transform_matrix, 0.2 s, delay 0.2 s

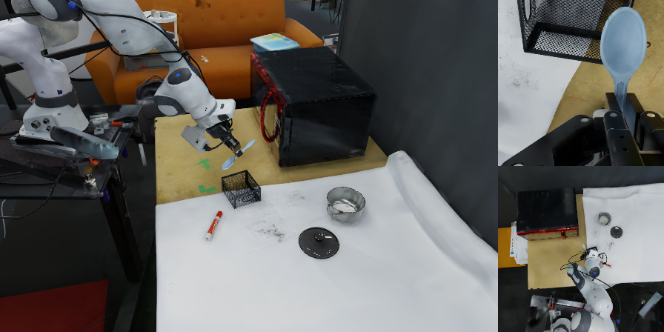R 607 -92 153, 45 18 -88, -55 83 -11, 12. Camera 670 -1122 899, -2 79 -62, 100 2 0
matrix: -0.707 -0.546 0.449 0.607 -0.528 0.830 0.176 -0.092 -0.469 -0.113 -0.876 0.153; gripper: 0.012

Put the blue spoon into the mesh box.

matrix: -0.756 -0.222 0.616 0.651 -0.174 0.975 0.137 -0.135 -0.631 -0.004 -0.775 0.144; gripper: 0.000
